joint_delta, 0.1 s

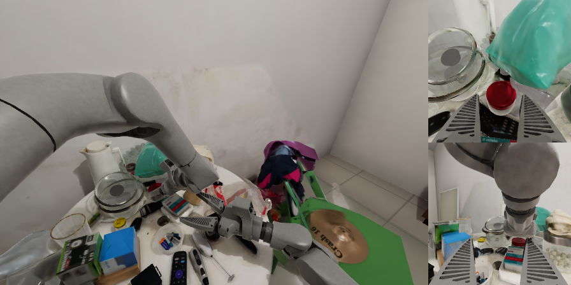R joints -56 -29 -25 -100 23 9 41, 450 104 152, 37 93 0, 93 -37 0, 105. L joints -54 -6 155 -89 153 -56 46, 614 272 77, 44 63 -64, 82 -57 0, 86. Base. Camera 42 23 642, 87 0 -50, 0 -100 -1

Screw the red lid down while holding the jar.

R500500500500500500500501 L487494491485495491506501 B500500500
